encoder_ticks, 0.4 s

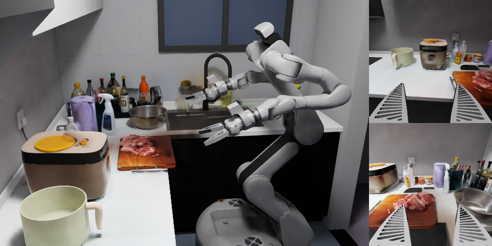R joints -125 4 12 -168 9 -24 6, 362 -267 244, 94 0 -35, -1 -100 -2, 119. L joints 125 -4 -14 -168 -10 24 -6, 360 284 236, 93 3 -36, 3 -100 0, 119. Base. Camera 614 1771 855, -10 -93 -34, -99 11 0
625,2094,2184,132,2156,1779,2121,119,3465,1997,1892,142,1933,2321,1982,119,0,0,2048

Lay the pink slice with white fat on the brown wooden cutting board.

625,2094,2184,132,2156,1779,2121,119,3465,1997,1892,142,1933,2321,1982,119,20,0,2048
